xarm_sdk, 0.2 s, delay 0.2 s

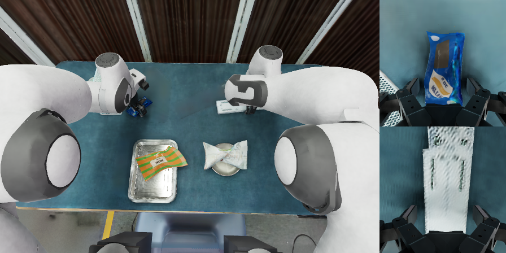R 635 -238 13, 0 -1 -100, -98 -17 1, 85. L 592 245 12, -1 -1 -100, -59 -81 1, 73. Camera 198 -11 831, 36 2 -93, 3 -100 0
right.set_servo_cartesian([635.3, -238.0, 13.3, 179.7, -0.4, -80.1])
right.set_gripper_position(849)
left.set_servo_cartesian([592.1, 245.4, 12.4, 179.3, 0.1, -36.3])
left.set_gripper_position(730)

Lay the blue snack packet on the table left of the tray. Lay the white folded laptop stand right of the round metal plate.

right.set_servo_cartesian([632.9, -238.3, 16.8, 179.6, -0.5, -80.1])
left.set_servo_cartesian([590.5, 247.0, 16.2, 179.5, 0.2, -36.2])
